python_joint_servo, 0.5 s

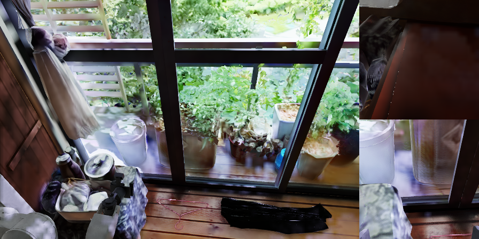R joints 27 -5 -9 128 -8 -35 2, 462 -300 580, 92 -5 -38, -6 -100 -2, 71. L joints 55 120 -40 -154 18 -46 81, 196 319 845, -2 1 -100, -5 100 1, 89. Camera -262 -742 1707, 73 13 -67, 12 -99 -7
right.servo_j([0.466, -0.081, -0.153, 2.233, -0.143, -0.605, 0.037])
right.gripper.move(0.071)
left.servo_j([0.957, 2.098, -0.701, -2.688, 0.308, -0.804, 1.414])
left.gripper.move(0.089)

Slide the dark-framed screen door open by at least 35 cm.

right.servo_j([0.224, -0.168, -0.248, 2.212, -0.224, -0.782, 0.057])
right.gripper.move(0.049)
